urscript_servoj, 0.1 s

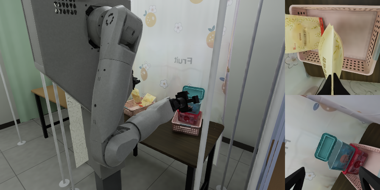R joints 25 -14 7 119 -74 2 -12, 492 -200 326, 99 8 -14, -9 -44 -89, 78. L joints 1 27 5 -98 -63 1 84, 536 421 243, 29 1 -96, -96 -3 -29, 3. Torso joints -116. Base. Head 0 62. Camera -376 -756 723, 62 71 -34, 76 -66 0
servoj([0.4410, -0.2408, 0.1180, 2.0706, -1.2945, 0.0436, -0.2035]) # right
rq_move(33) # right
servoj([0.0208, 0.4737, 0.0910, -1.7106, -1.0997, 0.0146, 1.4621]) # left
rq_move(246) # left
set_torso([-0.116])
set_base([0.000, 0.000, 0.0000])
set_head([0.0000, 1.0790])

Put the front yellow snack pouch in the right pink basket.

rq_move(34) # right
servoj([0.0223, 0.4732, 0.0823, -1.7202, -1.1149, 0.0392, 1.4648]) # left
rq_move(255) # left
set_base([0.000, 0.000, 0.0002])
